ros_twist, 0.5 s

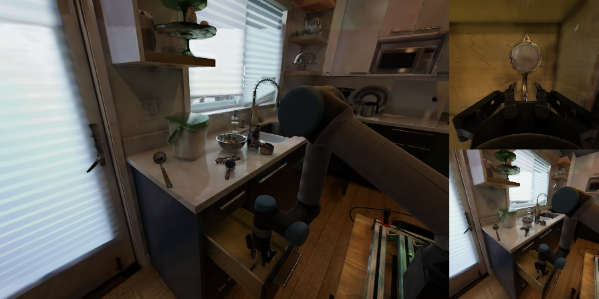R 481 84 -278, 0 0 -100, -100 0 0, 40. Camera 238 585 432, 62 -69 -37, -74 -67 2

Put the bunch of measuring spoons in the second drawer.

twist: {linear: {x: 0.034, y: 0.000, z: 0.246}, angular: {x: -0.01, y: 0.00, z: -0.20}}
gripper: {position: 0.040}
